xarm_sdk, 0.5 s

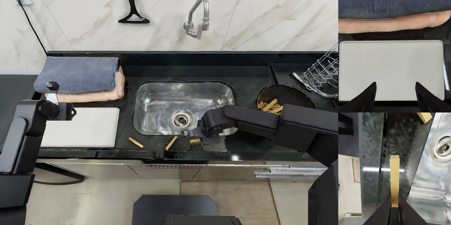R 378 -102 237, -3 2 -100, 98 18 -2, 10. L 454 468 315, 42 1 -91, 1 -100 0, 59. Camera 132 35 931, 47 2 -88, 2 -100 -1
right.set_servo_cartesian([378.3, -101.8, 237.1, -178.7, -1.5, 100.2])
right.set_gripper_position(83)
left.set_servo_cartesian([453.7, 468.1, 314.8, -179.9, -24.6, 0.5])
left.set_gripper_position(504)

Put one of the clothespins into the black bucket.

right.set_servo_cartesian([404.7, -163.5, 356.8, -181.3, -6.8, 94.0])
right.set_gripper_position(0)
left.set_servo_cartesian([453.4, 468.3, 314.6, -179.9, -24.5, 0.5])
left.set_gripper_position(505)
